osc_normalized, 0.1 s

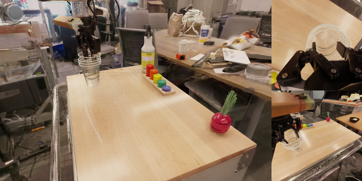R 598 296 125, -1 0 -100, -2 100 0, 54. Camera 207 -332 343, 65 61 -46, 68 -73 -2

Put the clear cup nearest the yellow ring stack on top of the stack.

[0.001, 0.000, -0.006, 0.000, 0.000, 0.000, -0.26]
